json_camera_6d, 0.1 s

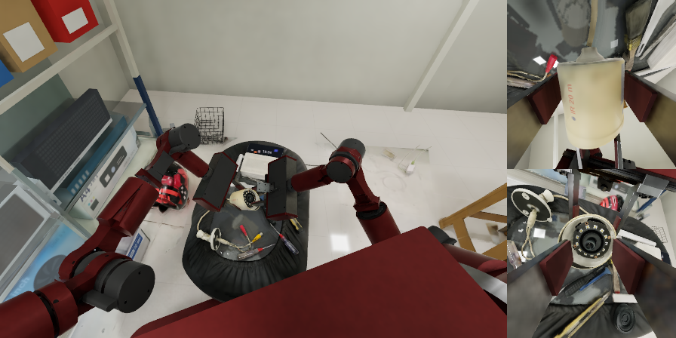R 10 82 726, -61 28 74, 6 -92 39, 42. L -44 96 774, 59 55 59, 31 -83 47, 62. Base. Head -20 49. Camera 730, 2 -66 -75
{"right": {"position": [0.010, 0.082, 0.726], "rotation": [-0.793, -0.278, -0.543, 0.056, -0.919, 0.390], "gripper": 0.042}, "left": {"position": [-0.044, 0.096, 0.774], "rotation": [-0.749, 0.094, 0.656, 0.305, -0.830, 0.468], "gripper": 0.062}, "base": [0.000, 0.000, 0.000], "head": [-0.345, 0.858]}

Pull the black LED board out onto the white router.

{"right": {"position": [0.010, 0.082, 0.726], "rotation": [-0.793, -0.277, -0.542, 0.055, -0.919, 0.389], "gripper": 0.041}, "left": {"position": [-0.043, 0.099, 0.775], "rotation": [-0.749, 0.095, 0.656, 0.305, -0.829, 0.469], "gripper": 0.021}, "base": [0.000, 0.000, 0.000], "head": [-0.344, 0.855]}
